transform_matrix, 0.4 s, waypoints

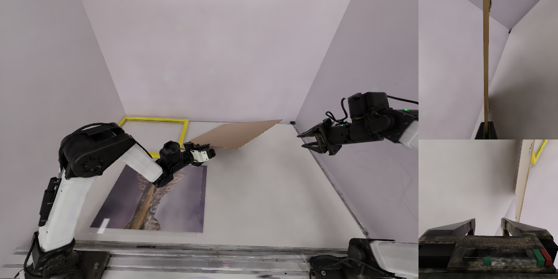R 330 -329 232, 57 43 -70, 52 48 71, 35. L 411 17 119, 69 -73 -4, -40 -33 -85, 2. Camera -89 6 590, 76 0 -66, 2 -100 1
right matrix: -0.639 0.519 0.568 0.330 0.768 0.476 0.429 -0.329 -0.048 0.710 -0.702 0.232; gripper: 0.035
left matrix: -0.609 -0.400 0.685 0.411 -0.599 -0.335 -0.727 0.017 0.521 -0.853 -0.036 0.119; gripper: 0.002

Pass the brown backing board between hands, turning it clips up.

right matrix: -0.620 0.622 0.478 0.252 0.775 0.578 0.254 -0.341 -0.118 0.528 -0.841 0.236; gripper: 0.034
left matrix: -0.579 -0.496 0.647 0.408 -0.519 -0.388 -0.762 0.010 0.629 -0.777 -0.033 0.180; gripper: 0.000
